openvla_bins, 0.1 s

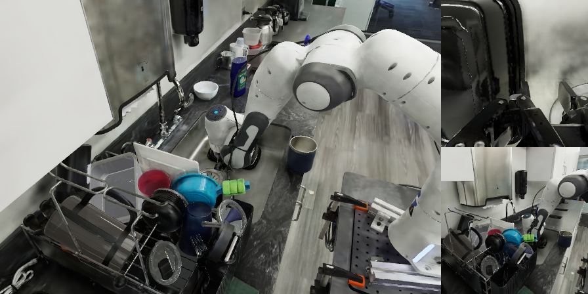R 22 77 1206, 10 53 84, -38 80 -46, 38. Camera 705, 0 -77 -63

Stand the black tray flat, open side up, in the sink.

128 128 128 128 128 128 111
